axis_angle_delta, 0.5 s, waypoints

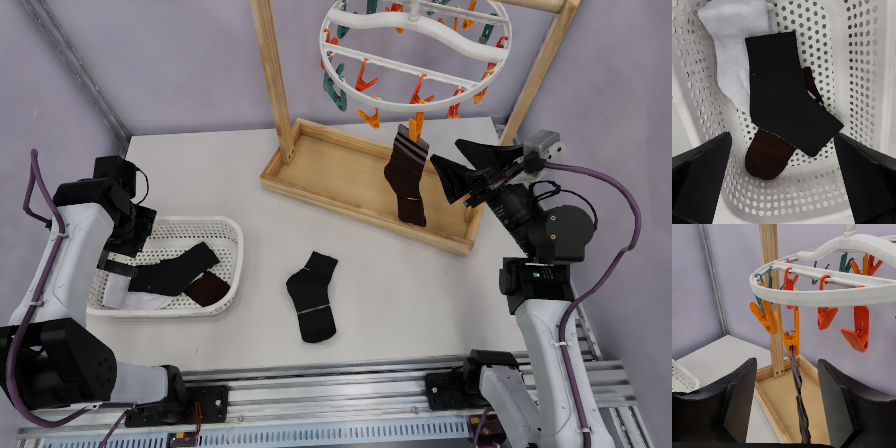R 291 -223 407, 77 54 34, 58 -82 -2, 51. L 277 376 167, 16 45 -88, 98 -18 9, 85. Camera -126 -29 888, 52 -1 -85, -5 -100 -2

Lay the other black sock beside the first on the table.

right position: 0.0 0.0 0.0; rotation: 0.10 0.99 0.01 0.1; gripper: 5.2
left position: -0.5 1.9 -2.7; rotation: -0.38 0.74 0.56 8.2; gripper: 8.6
